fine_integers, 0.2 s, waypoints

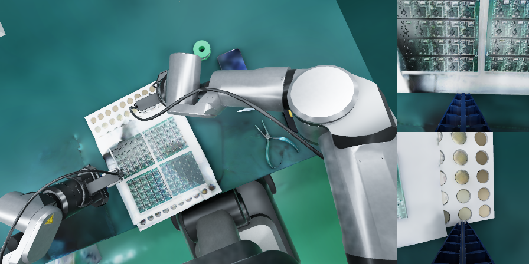R 461 -28 18, 23 24 -94, 97 2 24, 0. L 276 262 20, 2 -23 -97, -100 -8 0, 0. Camera 280 -117 741, 4 7 -100, -39 -92 -8
46093,-2816,1759,-21366,-22383,-5335,0,27622,26177,1981,21921,-20165,2581,0

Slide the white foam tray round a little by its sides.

46000,-2032,1930,-21153,-22551,-5588,0,27554,25745,2280,22039,-19937,2713,0
